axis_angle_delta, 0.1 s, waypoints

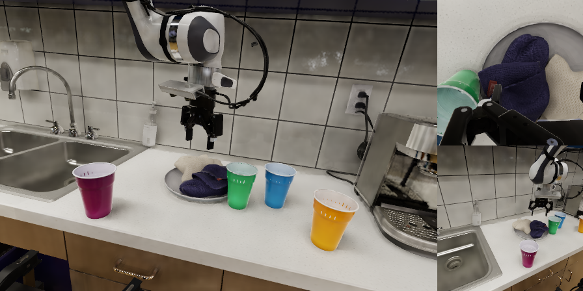R 568 -107 289, 3 2 -100, 51 86 3, 87. Camera -15 -265 476, 94 16 -29, 20 -98 9

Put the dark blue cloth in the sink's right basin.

position: 1.1 -1.1 -0.7; rotation: -0.19 0.55 -0.81 2.4
